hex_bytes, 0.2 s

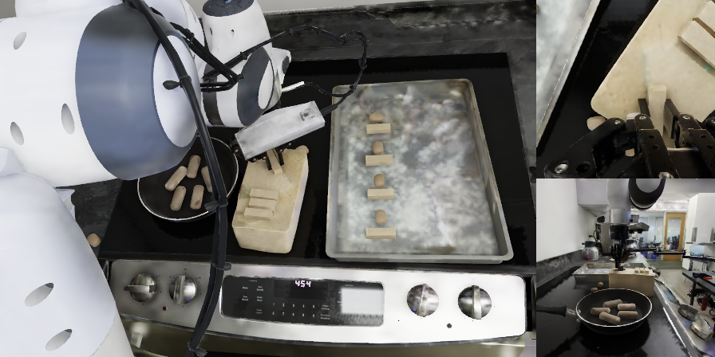R -125 776 610, 1 100 0, -93 1 -37, 20. Camera 872, -14 80 59, 99 17 0

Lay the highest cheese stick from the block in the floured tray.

8017FC7EF800800800FEC
